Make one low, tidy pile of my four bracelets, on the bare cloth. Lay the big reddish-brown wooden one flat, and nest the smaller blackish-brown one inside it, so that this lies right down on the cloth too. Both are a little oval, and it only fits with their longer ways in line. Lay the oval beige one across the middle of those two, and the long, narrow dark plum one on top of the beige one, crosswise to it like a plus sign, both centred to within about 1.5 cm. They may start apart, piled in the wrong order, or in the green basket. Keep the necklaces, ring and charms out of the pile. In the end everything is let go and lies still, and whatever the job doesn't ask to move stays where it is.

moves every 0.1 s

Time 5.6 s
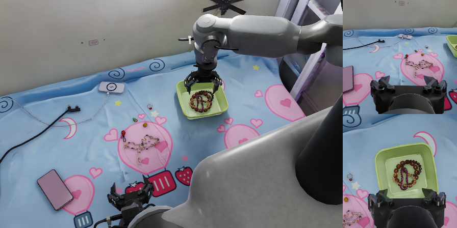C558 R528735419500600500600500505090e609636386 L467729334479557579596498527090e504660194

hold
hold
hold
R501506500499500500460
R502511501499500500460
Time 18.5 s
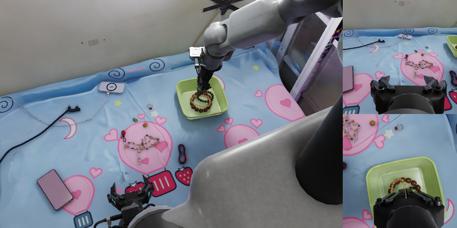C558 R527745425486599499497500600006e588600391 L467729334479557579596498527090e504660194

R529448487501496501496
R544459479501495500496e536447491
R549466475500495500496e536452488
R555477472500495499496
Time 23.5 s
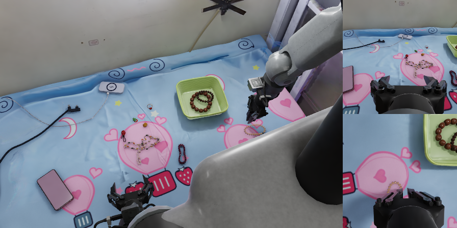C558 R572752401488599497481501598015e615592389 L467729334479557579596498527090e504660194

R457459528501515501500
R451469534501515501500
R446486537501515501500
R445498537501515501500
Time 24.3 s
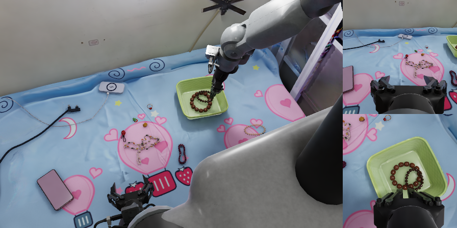C558 R538745423486599503520500598015e596595391 L467729334479557579596498527090e504660194

R492505506
R498502502
hold
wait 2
R498505501
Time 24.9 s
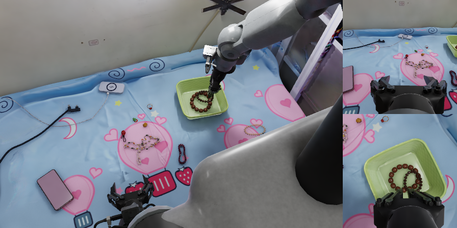C558 R537746425487599503521500598015e593597391 L467729334479557579596498527090e504660194

R496509502500498500500
R494516502500497500500
R493519503500496500500e479513500
R496521501500496500500e479514499
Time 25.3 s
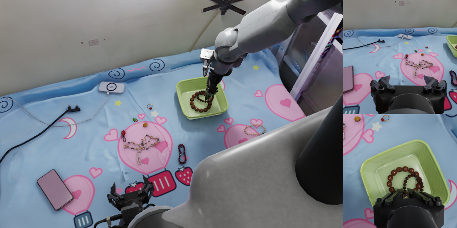C558 R534751426486599503517500599015e589601392 L467729334479557579596498527090e504660194

R499521501500495499500
R501516500500497499500
R501511500500498499500
R500505500
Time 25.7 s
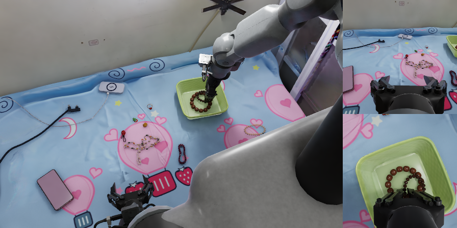C558 R534757426487599502513500599015e585605391 L467729334479557579596498527090e504660194

R500503500
R500502500500500500486
R500502500500500500486
R500501500500500500493
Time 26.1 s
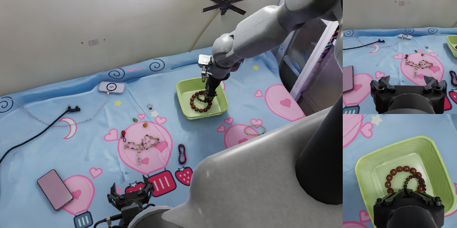C558 R534757426487599502513500599007e585605391 L467729334479557579596498527090e504660194

R500501500500500500494
R500501500500500500494
R500501500500499500494
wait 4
R503494498
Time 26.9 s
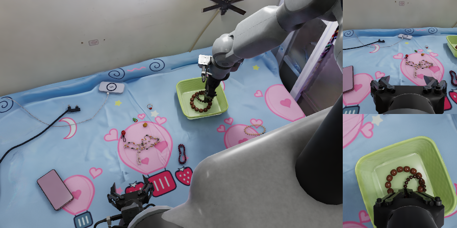C558 R534757425487599502512500599007e585604391 L467729334479557579596498527090e504660194

R505487495
R510470489
R514457484
R520449477500497501494
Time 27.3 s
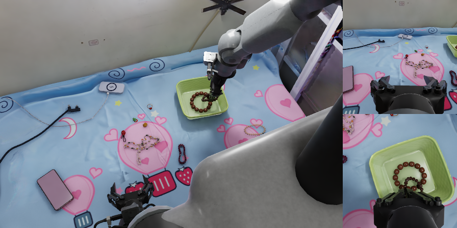C558 R539746420487599502511500599007e591594391 L467729334479557579596498527090e504660194

R523447472500495501494
R531461464500495501494
R535475457500495501494e531464487
R540495449499495500494e527480491
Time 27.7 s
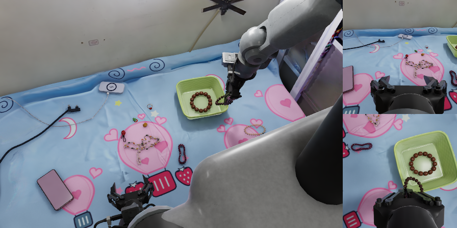C558 R551734405486599501503499600007e604579387 L467729334479557579596498527090e504660194

R540505449500494500494
R536517453499495500494
R532523458499496500494
R521520471
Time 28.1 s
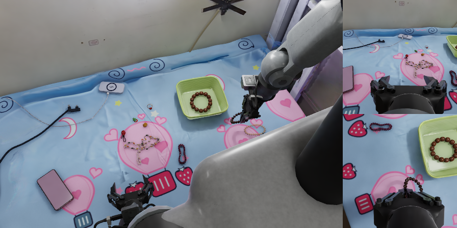C558 R564740389486599501495499600007e610579386 L467729334479557579596498527090e504660194

R515514477498499499494
R505506491
R502502496
hold
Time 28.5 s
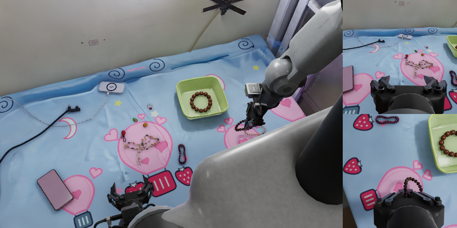C558 R567743385487599500495500600007e610582387 L467729334479557579596498527090e504660194

hold
R484507499
R469514498
R471521498
R482526497
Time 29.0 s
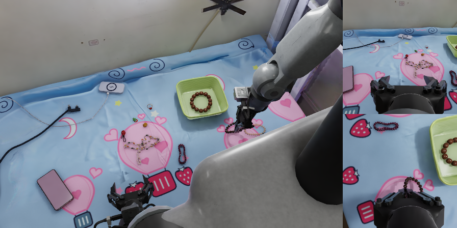C558 R558749385486599500495499600007e604588390 L467729334479557579596498527090e504660194

R494527498
R497525498
R499520499
R499517499
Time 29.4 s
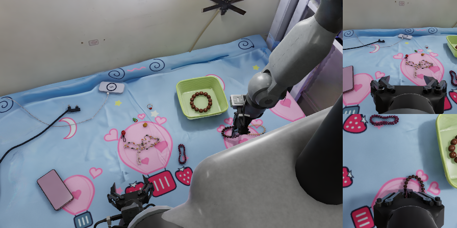C558 R558758385487599499495500600007e601596391 L467729334479557579596498527090e504660194

R499511500
R499507500
R498503500
R498501500
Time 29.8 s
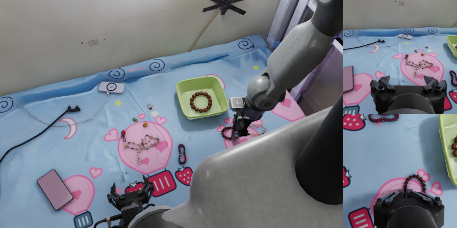C558 R558760384487599499495500600007e600598392 L467729334479557579596498527090e504660194

R498499500500499501514
R498499500500499501508
R499499500500500500506
hold
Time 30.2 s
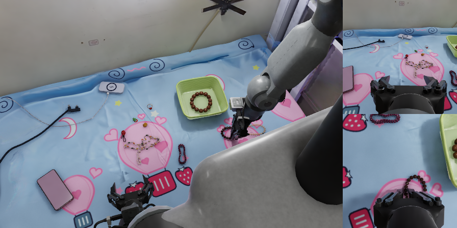C558 R557760384486599499494500600014e600598392 L467729334479557579596498527090e504660194

hold
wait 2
R499490502
R497479503
R490471510500515499505
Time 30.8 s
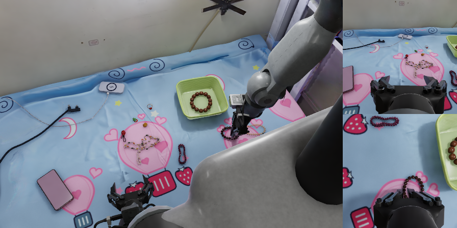C558 R557755385488599500498500600015e601595391 L467729334479557579596498527090e504660194

R484470517500529498505
R474472522500533499509
R472475524500533499506
R470480527500533499508
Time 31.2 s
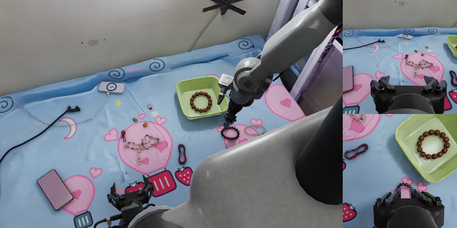C558 R549745394493600504545499589024e603592390 L467729334479557579596498527090e504660194

R469483528499533500506
R468490529499533499500
R469495529499533499500e477510503
R468502528498532499500
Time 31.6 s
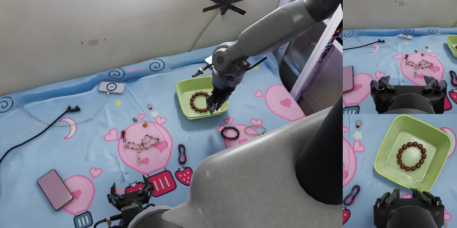C558 R538742405497600504582500557029e598596391 L467729334479557579596498527090e504660194

R469507529498532499500
R470513528498533499500e505562503
R470516526498533500500e521589498
R474521519496535503500
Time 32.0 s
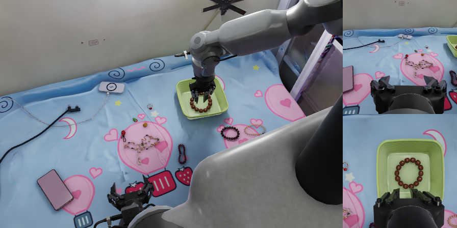C558 R527745417501600504599498515029e596616391 L467729334479557579596498527090e504660194

R479522517496532502500
R483516510497522501500e490545489
R485510504498513502500
R492506500498506501500
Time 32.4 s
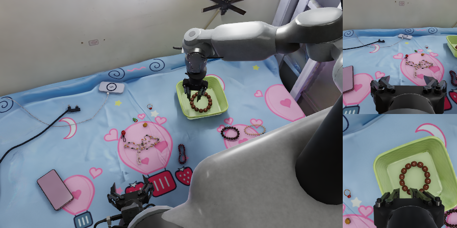C558 R522750422500600500599500487029e594633388 L467729334479557579596498527090e504660194

R497502500e499507498
R498500499e501505498
R498501498
hold
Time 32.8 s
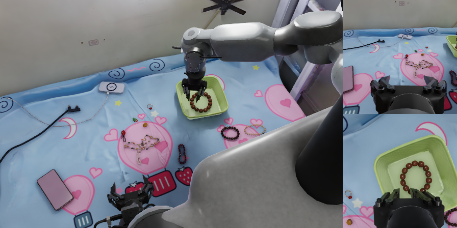C558 R521751422500600499599499486029e593634388 L467729334479557579596498527090e504660194

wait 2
R500503506
R500506513
R500513515501499500500
R499520512e491525490
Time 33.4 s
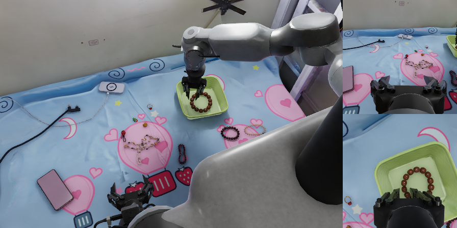C558 R521754427501600501599500488029e591636387 L467729334479557579596498527090e504660194

R500519505e495528489
R498515496
R498508497499500501472
R499503499499500501472
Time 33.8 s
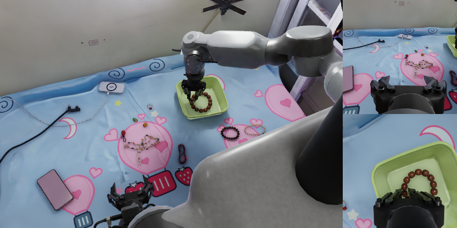C558 R521759427500600500599500488014e590643384 L467729334479557579596498527090e504660194

R500501500500500500482e501511495
R499501500500500500492e501511495
R497502497499501501492
R499500498499501500492
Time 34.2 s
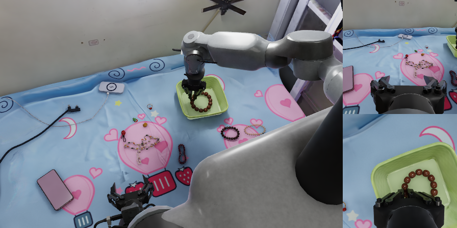C558 R521759428500600500599500487010e590645383 L467729334479557579596498527090e504660194

R499500498
hold
hold
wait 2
R501493500
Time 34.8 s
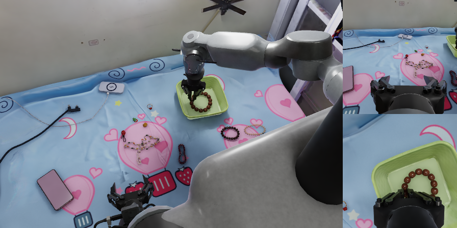C558 R521758427501600499599499487010e590645383 L467729334479557579596498527090e504660194

R501485500
R500464501501499501492
R500447501501498501492e523489506
R502442491501483501492e530485506
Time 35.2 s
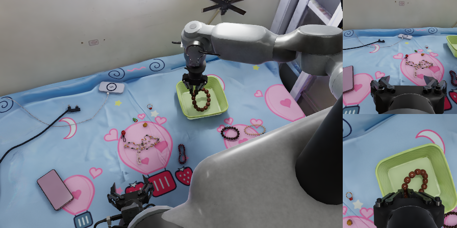C558 R522745425501600499600499494010e596642385 L467729334479557579596498527090e504660194

R503447480501469502492
R509458466501464501492
R514467459501464500492
R516480451501463500492e530464507
